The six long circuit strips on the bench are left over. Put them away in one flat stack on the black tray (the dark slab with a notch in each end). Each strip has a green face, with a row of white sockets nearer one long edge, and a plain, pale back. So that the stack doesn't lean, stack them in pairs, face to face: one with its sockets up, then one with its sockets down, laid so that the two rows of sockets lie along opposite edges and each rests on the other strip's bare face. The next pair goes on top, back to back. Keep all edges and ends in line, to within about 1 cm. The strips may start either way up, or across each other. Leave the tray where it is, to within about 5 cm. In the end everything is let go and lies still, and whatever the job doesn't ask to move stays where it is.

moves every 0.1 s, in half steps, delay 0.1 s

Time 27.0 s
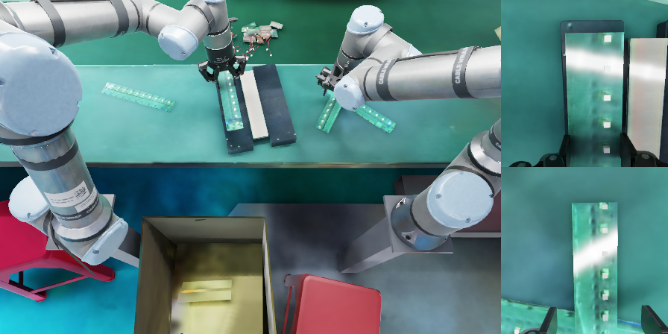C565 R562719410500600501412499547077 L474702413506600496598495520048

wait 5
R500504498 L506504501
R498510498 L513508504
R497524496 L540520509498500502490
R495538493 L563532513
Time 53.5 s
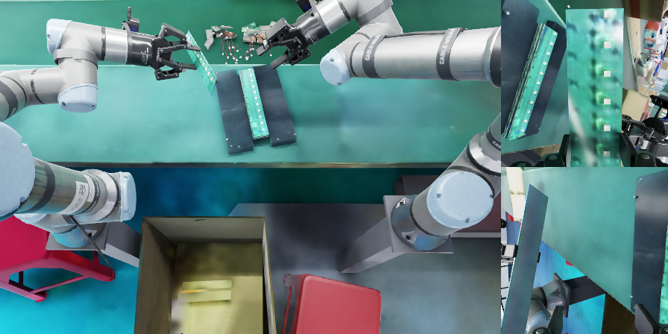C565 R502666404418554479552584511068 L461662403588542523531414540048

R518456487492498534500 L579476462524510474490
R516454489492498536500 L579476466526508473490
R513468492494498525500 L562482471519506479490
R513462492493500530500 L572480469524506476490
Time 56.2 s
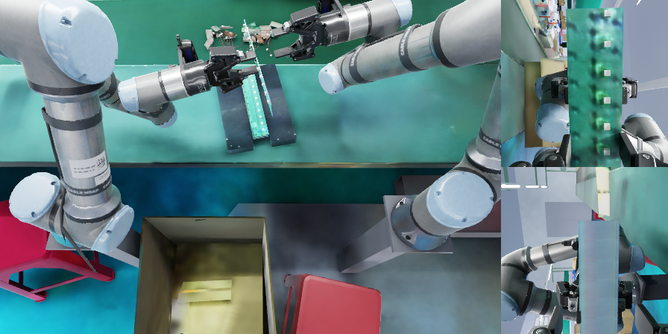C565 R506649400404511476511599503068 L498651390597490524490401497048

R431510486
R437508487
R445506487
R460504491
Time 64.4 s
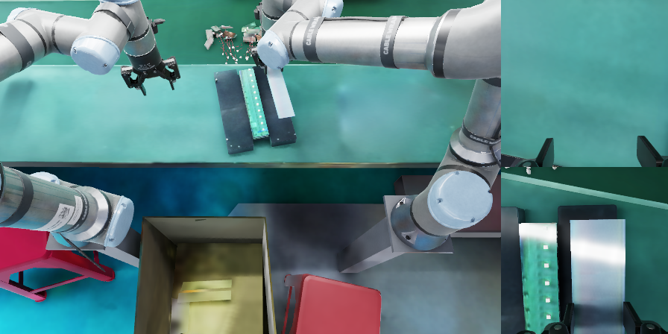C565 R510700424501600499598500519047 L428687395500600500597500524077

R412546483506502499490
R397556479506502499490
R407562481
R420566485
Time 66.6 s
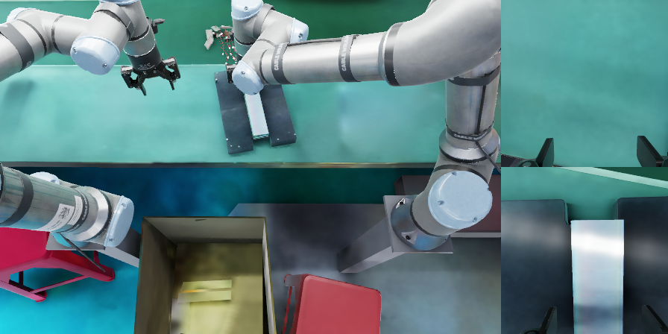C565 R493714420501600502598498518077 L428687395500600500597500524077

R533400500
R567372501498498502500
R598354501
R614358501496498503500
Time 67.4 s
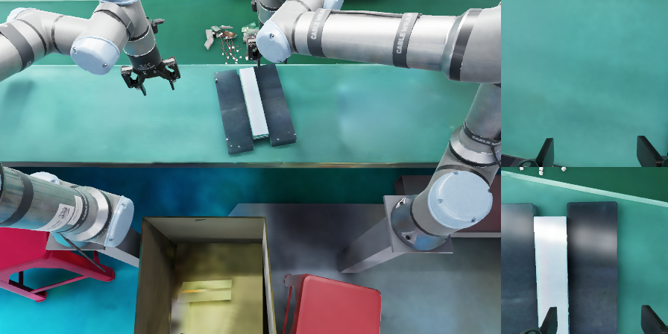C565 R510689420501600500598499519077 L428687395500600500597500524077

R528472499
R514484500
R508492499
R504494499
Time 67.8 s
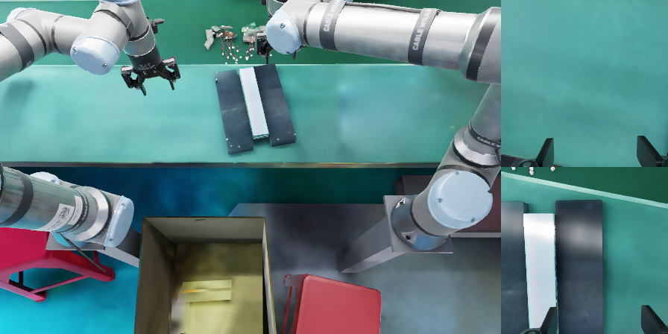C565 R514685420501600499598499519077 L428687395500600500597500524077

R502496500
hold
hold
hold
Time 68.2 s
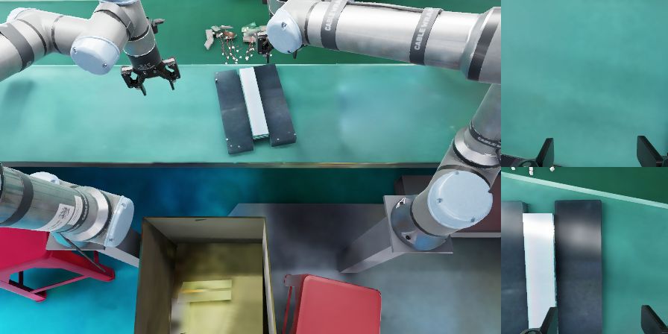C565 R515684420501600499598499519077 L428687395500600500597500524077

hold
hold
hold
hold
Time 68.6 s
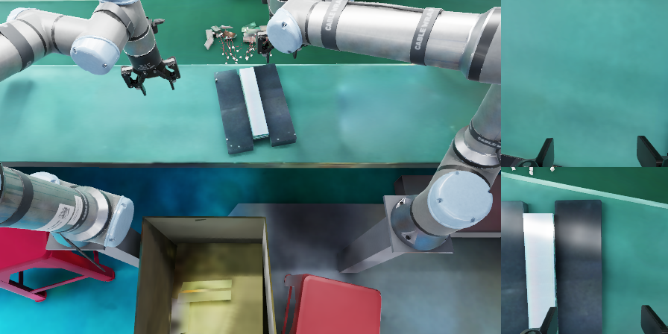C565 R515684420501600499598499519077 L428687395500600500597500524077

hold
hold
hold
hold
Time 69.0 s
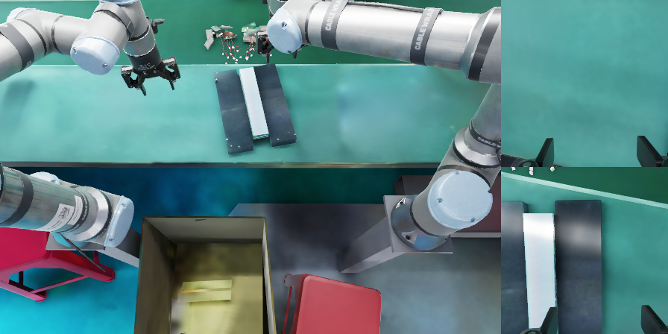C565 R515684420501600499598499519077 L428687395500600500597500524077

hold
hold
hold
hold
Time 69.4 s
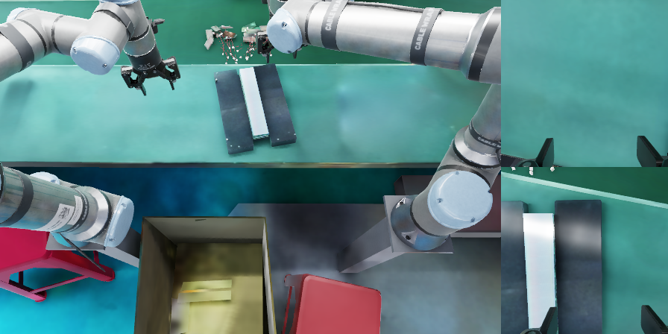C565 R515684420501600499598499519077 L428687395500600500597500524077

done
